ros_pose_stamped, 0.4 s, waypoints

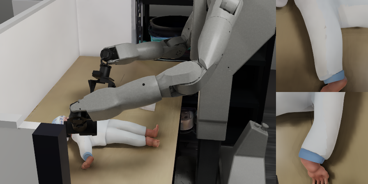R 591 139 142, 11 58 -81, 98 -19 -1, 88. L 574 552 153, 14 -57 -81, -97 -23 -1, 89. Base. Camera 139 1894 1010, 13 -89 -43, -99 -14 0
right_pose: {position: {x: 0.5911, y: 0.1392, z: 0.1423}, orientation: {x: -0.735, y: -0.604, z: -0.236, w: 0.198}}
right_gripper: {position: 0.0882}
left_pose: {position: {x: 0.5737, y: 0.5525, z: 0.1529}, orientation: {x: 0.745, y: -0.592, z: 0.245, w: 0.187}}
left_gripper: {position: 0.0891}
base: {forward: 0.0000, left: 0.0000, turn_left: 0.000}

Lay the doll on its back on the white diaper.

right_pose: {position: {x: 0.6060, y: 0.2137, z: 0.0553}, orientation: {x: -0.740, y: -0.621, z: -0.197, w: 0.168}}
right_gripper: {position: 0.0891}
left_pose: {position: {x: 0.5825, y: 0.4875, z: 0.0608}, orientation: {x: 0.764, y: -0.593, z: 0.204, w: 0.154}}
left_gripper: {position: 0.0900}
base: {forward: 0.0000, left: 0.0000, turn_left: -0.001}
